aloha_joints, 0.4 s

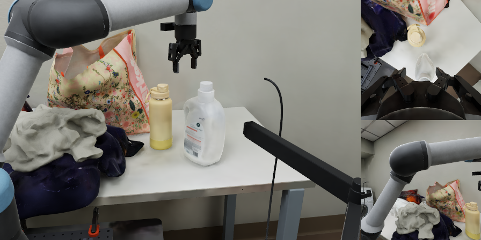R joints -227 -57 50 -83 -90 -93, 586 -439 334, 0 0 -100, 71 -70 0, 85. Camera -603 -396 611, 93 -2 -37, -2 -100 0
[-3.967, -0.992, 0.868, -1.446, -1.571, -1.616, 1.00]

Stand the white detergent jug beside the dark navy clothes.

[-4.076, -0.970, 0.831, -1.433, -1.571, -1.723, 1.00]
